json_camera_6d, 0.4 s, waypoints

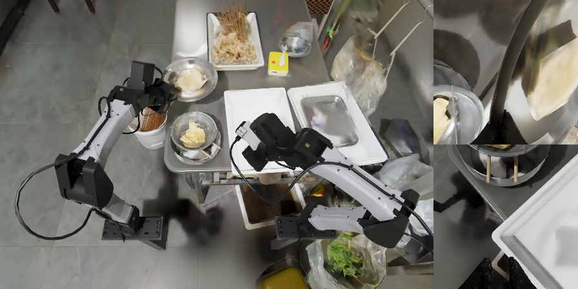R 94 27 794, -42 8 91, 64 -68 35, 15. L -151 -170 903, 41 -18 89, 40 -84 -35, 3. Camera 952, 0 -47 -88
{"right": {"position": [0.094, 0.027, 0.794], "rotation": [-0.648, -0.725, -0.234, 0.638, -0.684, 0.354], "gripper": 0.015}, "left": {"position": [-0.151, -0.170, 0.903], "rotation": [-0.817, -0.506, 0.277, 0.403, -0.844, -0.353], "gripper": 0.003}}

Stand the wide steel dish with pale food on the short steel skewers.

{"right": {"position": [0.094, 0.027, 0.794], "rotation": [-0.648, -0.725, -0.233, 0.638, -0.684, 0.354], "gripper": 0.016}, "left": {"position": [-0.143, -0.042, 0.863], "rotation": [-0.822, -0.503, 0.267, 0.376, -0.832, -0.407], "gripper": 0.000}}
